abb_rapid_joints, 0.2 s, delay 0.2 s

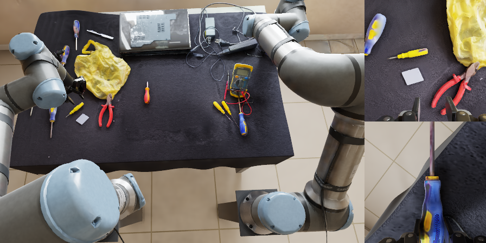R joints -90 -130 -80 -59 90 141, 714 -438 28, 0 0 -100, -63 78 0, 32. L joints -63 -84 -122 -64 90 -6, 427 369 153, 0 0 -100, 53 -85 0, 36. Camera 23 -15 953, 35 -1 -94, -4 -100 0
T_ROB_R: MoveAbsJ [-89.9,-130.3,-80.0,-59.5,90.0,140.6], vmax, fine, tool0;
T_ROB_R: g_MoveTo 31.8;
T_ROB_L: MoveAbsJ [-63.2,-84.3,-121.8,-63.8,90.1,-6.0], vmax, fine, tool0;
T_ROB_L: g_MoveTo 36.0;

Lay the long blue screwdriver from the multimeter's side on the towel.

T_ROB_R: MoveAbsJ [-90.1,-128.0,-79.0,-62.6,90.0,140.4], vmax, fine, tool0;
T_ROB_R: g_MoveTo 0.0;
T_ROB_L: g_MoveTo 35.9;
